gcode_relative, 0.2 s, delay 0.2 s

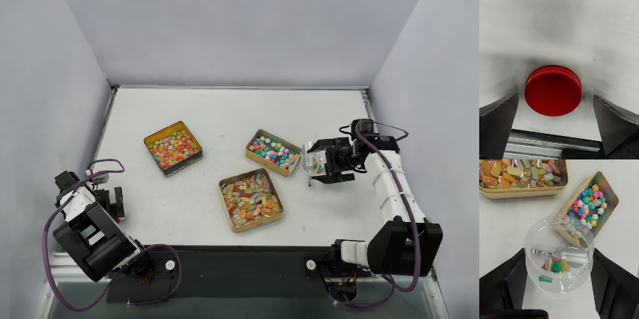R 274 -233 173, 35 31 -88, 90 14 40, 73. L 150 442 20, 28 6 -96, 22 -98 0, 86. Camera -175 10 943, 52 -1 -86, 0 -100 1

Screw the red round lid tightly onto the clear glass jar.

T1 G91 G1 X0.0 Y0.0 Z0.0 A0.0 B0.0 C0.0 S31.7
T2 G91 G1 X0.1 Y-0.5 Z0.1 A0.0 B0.0 C0.0 S86.8
